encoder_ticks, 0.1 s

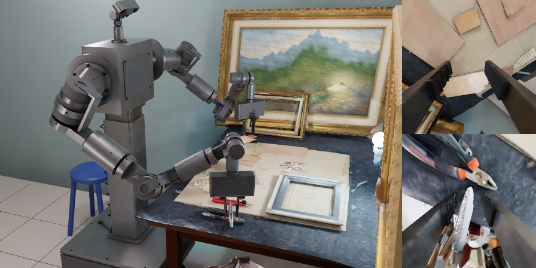R joints 149 -69 -111 -62 25 118 -91, 564 -314 48, 0 0 -100, 92 40 0, 36. L joints 45 56 -56 -107 -54 128 -17, 441 456 108, 0 0 -100, -68 -73 0, 50. Camera 935 -1679 884, -32 88 -34, 94 34 0
3743,1261,782,1340,2329,3387,1012,36,2556,2684,1412,831,1435,3506,1855,50

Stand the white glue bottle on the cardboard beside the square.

3734,1262,781,1344,2329,3375,1011,25,2556,2684,1412,831,1435,3506,1855,49
